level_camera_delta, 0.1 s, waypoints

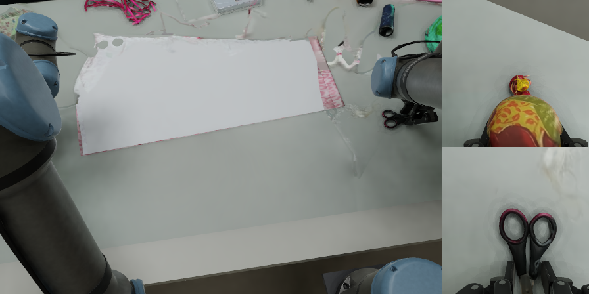R 481 842 528, 0 100 0, -9 0 100, 30. L -499 832 460, -44 82 -37, -64 0 77, 60. Camera 856, 0 89 46, 100 0 0

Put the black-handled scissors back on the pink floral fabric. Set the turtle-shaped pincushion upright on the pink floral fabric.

R500453499500499500470 L500453500501500500460
